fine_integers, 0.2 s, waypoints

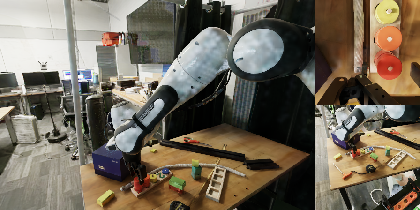R 640 124 69, -1 -15 -99, -100 5 1, 59. Camera 136 456 551, 71 -65 -26, -68 -73 -3
64034,12422,6851,20843,-21929,1509,5931

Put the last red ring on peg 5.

63812,12182,10117,20924,-22008,1211,6797
